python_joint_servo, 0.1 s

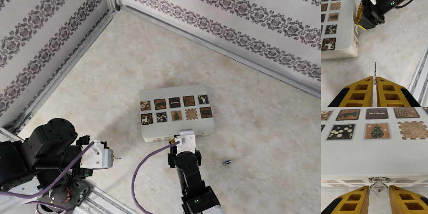R joints 50 100 44 19 11 9, 309 14 61, 65 47 -59, 59 -81 0, 23. L joints -25 36 39 -53 24 26, 149 161 168, 37 -61 -70, -86 -51 -1, 1. Camera 164 12 752, 30 16 -94, 49 -87 1
right.servo_j([0.877, 1.746, 0.767, 0.330, 0.190, 0.162])
right.gripper.move(0.023)
left.servo_j([-0.445, 0.633, 0.688, -0.925, 0.419, 0.458])
left.gripper.move(0.001)

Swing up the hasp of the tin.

right.servo_j([0.858, 1.747, 0.987, -0.151, 0.131, 0.191])
right.gripper.move(0.020)
left.gripper.move(0.000)
